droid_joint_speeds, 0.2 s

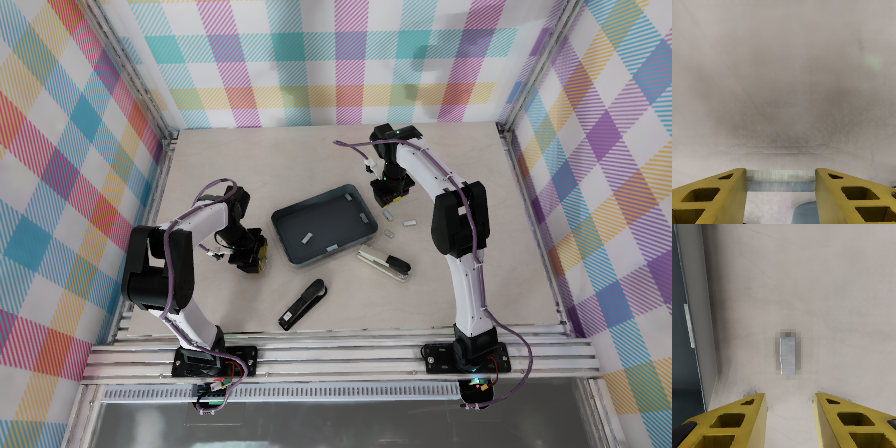R joints 21 131 117 -77 0 -8, 414 -145 72, -1 0 -100, 49 -87 0, 23. L joints -9 97 57 -54 18 -89, 253 214 29, -12 -29 -95, 98 -17 -7, 34. Camera -164 2 951, 50 0 -87, -1 -100 -1

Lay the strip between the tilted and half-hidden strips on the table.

[0.00, -0.01, -0.01, 0.01, 0.00, 0.00, 0.75, -0.02, 0.08, -0.07, 0.15, -0.01, -0.03, 0.71]
